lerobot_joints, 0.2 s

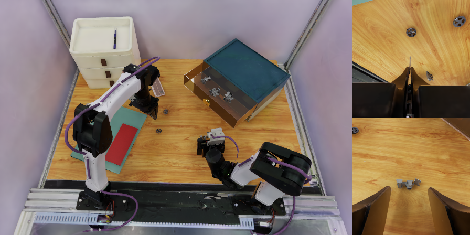R joints 58 91 12 59 46 16, 260 -110 50, 95 18 -24, 18 -98 -1, 61. L joints -24 113 102 -78 0 -84, 327 120 125, 1 0 -100, 86 -51 1, 1. Camera -164 1 957, 51 2 -86, 3 -100 -1
{"right_j1.pos": 57.9, "right_j2.pos": 91.2, "right_j3.pos": 11.6, "right_j4.pos": 58.8, "right_j5.pos": 45.6, "right_j6.pos": 15.9, "right_grip.pos": 71, "left_j1.pos": -24.3, "left_j2.pos": 113.2, "left_j3.pos": 101.7, "left_j4.pos": -77.9, "left_j5.pos": -0.2, "left_j6.pos": -84.0, "left_grip.pos": 1}

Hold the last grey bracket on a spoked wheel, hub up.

{"right_j1.pos": 57.9, "right_j2.pos": 91.2, "right_j3.pos": 11.6, "right_j4.pos": 58.8, "right_j5.pos": 45.7, "right_j6.pos": 15.8, "right_grip.pos": 73, "left_j1.pos": -24.3, "left_j2.pos": 113.2, "left_j3.pos": 101.7, "left_j4.pos": -77.9, "left_j5.pos": -0.2, "left_j6.pos": -84.0, "left_grip.pos": 0}
